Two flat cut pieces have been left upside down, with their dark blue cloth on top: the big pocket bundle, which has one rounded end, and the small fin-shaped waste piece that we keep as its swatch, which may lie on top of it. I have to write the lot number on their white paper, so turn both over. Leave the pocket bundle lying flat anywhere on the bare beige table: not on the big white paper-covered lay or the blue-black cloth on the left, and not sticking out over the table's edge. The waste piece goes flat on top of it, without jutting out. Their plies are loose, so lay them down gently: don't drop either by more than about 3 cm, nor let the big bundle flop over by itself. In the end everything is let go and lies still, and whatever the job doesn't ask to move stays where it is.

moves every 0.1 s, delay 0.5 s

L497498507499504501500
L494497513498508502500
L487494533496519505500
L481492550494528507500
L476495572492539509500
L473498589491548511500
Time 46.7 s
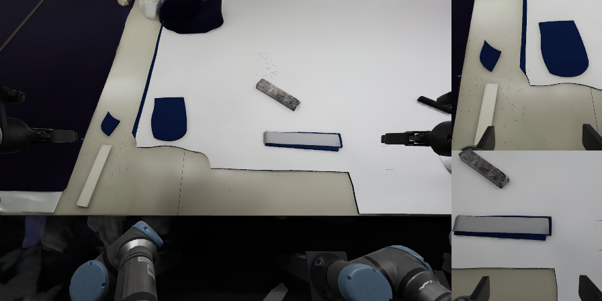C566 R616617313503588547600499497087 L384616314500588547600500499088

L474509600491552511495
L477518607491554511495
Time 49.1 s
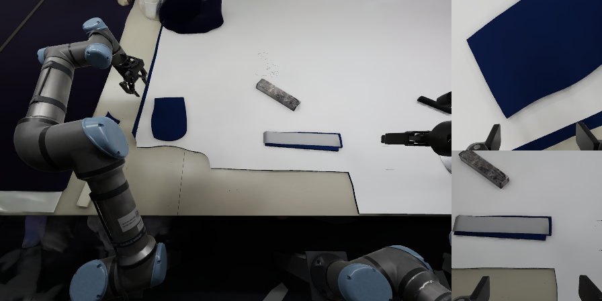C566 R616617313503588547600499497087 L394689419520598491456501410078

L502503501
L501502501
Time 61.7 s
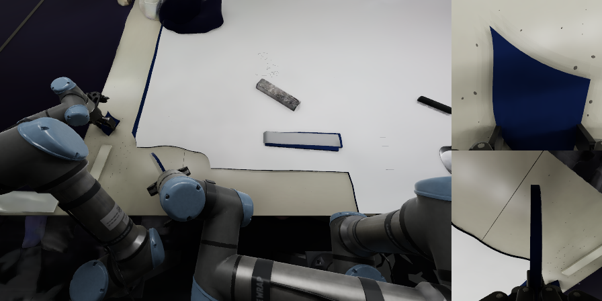C566 R445653299454583531419474448004 L339719384500600500598500483073

R513565513472506528496 L499462500
R512554507481504519496 L499469500
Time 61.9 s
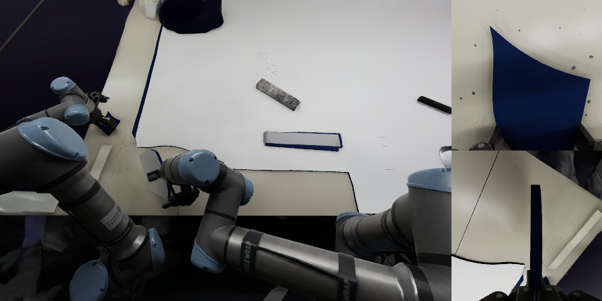C566 R442657304442579521422454457004 L339719384501600500598499483073

R509545504489502511496 L499474500
R506536502494501506496 L499482500
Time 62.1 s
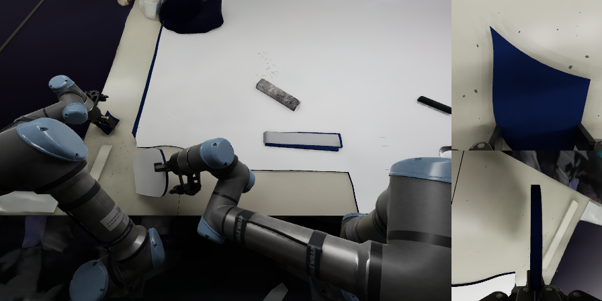C566 R439664308428569510432432471004 L339716384501600500598499483073

R503530501497500503496 L499488500
R502522500 L499492500
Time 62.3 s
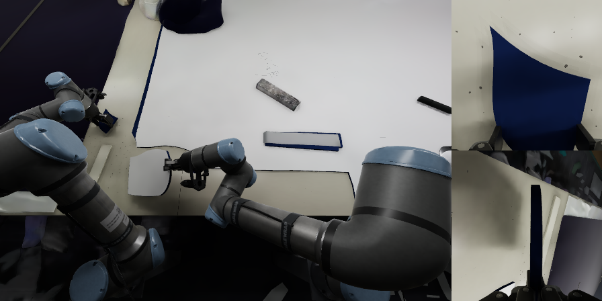C566 R440675312416554501446416489004 L339711384501600500598499483073

R501516500 L499495500
R501510500 L499496501
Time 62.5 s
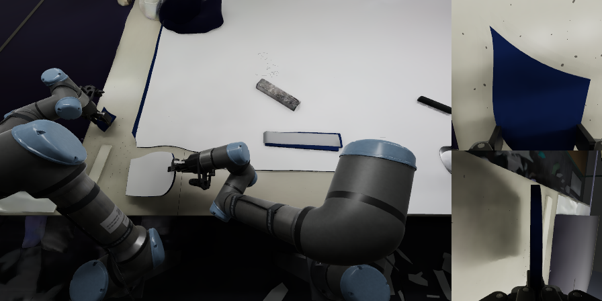C566 R442682312412548499452412496004 L339708384501600500598499483073

R501506501 L499498500
R501503501
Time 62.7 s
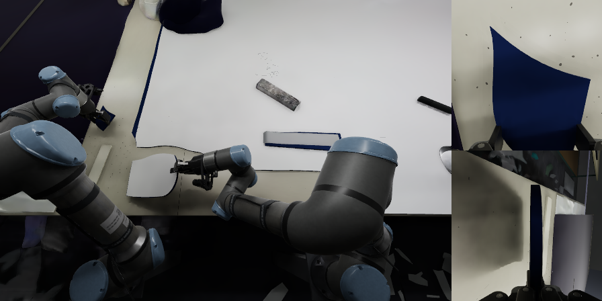C566 R442685312411546498454411497004 L339706384501600500598499483073

hold
hold
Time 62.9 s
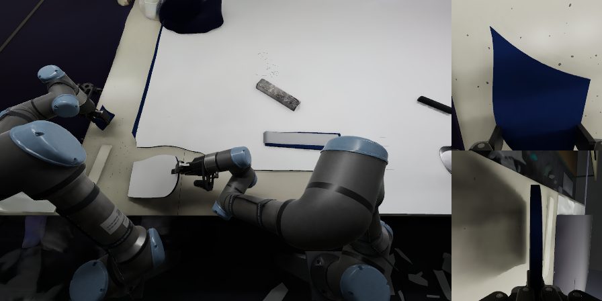C566 R442688312411546498454411498004 L339705384501600500598499483073

hold
hold
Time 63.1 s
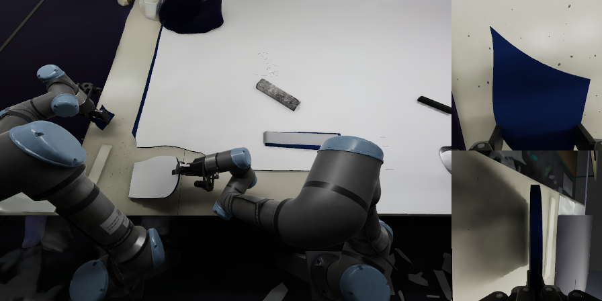C566 R442690312411546498454411498004 L339704384501600500598499483073

R501501500500500500514
R501502500
